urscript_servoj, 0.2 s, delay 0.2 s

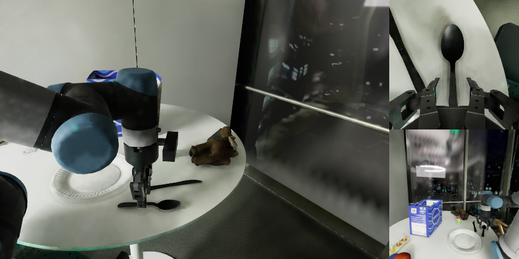R joints -222 -110 139 -120 -90 26, 310 -100 41, 0 0 -100, -93 -38 0, 40. Camera -57 -370 438, 84 33 -43, 39 -92 5
servoj([-3.8790, -1.9112, 2.4341, -2.0885, -1.5690, 0.4464])
rq_move(136)

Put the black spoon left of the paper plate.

servoj([-3.8787, -1.8928, 2.4499, -2.1230, -1.5692, 0.4436])
rq_move(135)
